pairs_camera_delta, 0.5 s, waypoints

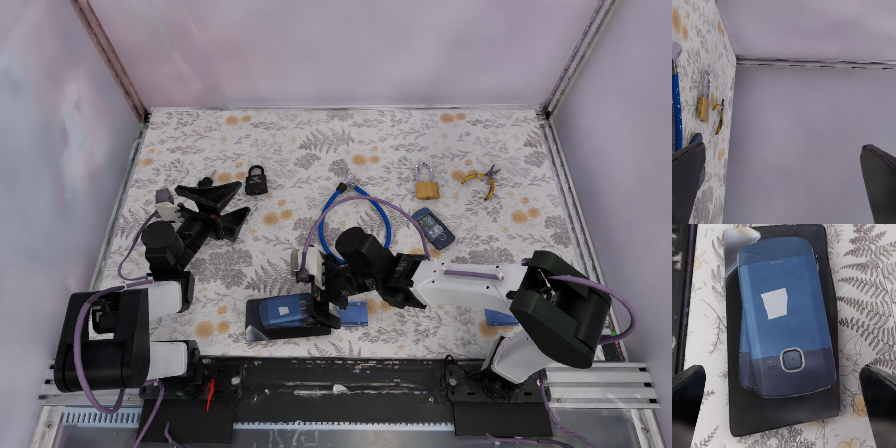R -56 151 893, -85 29 44, -3 -86 51, 85. L -202 -53 919, 43 -77 47, -2 -53 -85, 84. Camera 950, -2 -50 -86

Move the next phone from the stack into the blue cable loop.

R: position x=-5 y=+6 z=+14 rotation rx=+0.9 ry=-3.8 rz=-4.8 | L: position x=+0 y=-1 z=-1 rotation rx=+0.2 ry=-0.3 rz=+0.2 grip=+1
